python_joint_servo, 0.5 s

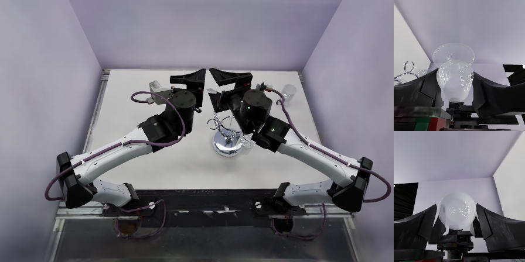R joints 54 70 67 1 35 92, 298 -14 423, 95 32 -3, -3 1 -100, 86. L joints -59 72 71 -3 -53 -92, 304 31 421, 99 -9 -4, 4 -3 100, 67. Camera -203 58 957, 51 -3 -86, -1 -100 3
right.servo_j([0.940, 1.214, 1.175, 0.022, 0.614, 1.602])
right.gripper.move(0.086)
left.servo_j([-1.030, 1.265, 1.246, -0.052, -0.931, -1.610])
left.gripper.move(0.067)

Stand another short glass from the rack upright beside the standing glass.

right.servo_j([0.939, 1.214, 1.175, 0.017, 0.614, 1.603])
right.gripper.move(0.054)
left.servo_j([-1.030, 1.264, 1.247, -0.049, -0.931, -1.615])
left.gripper.move(0.057)
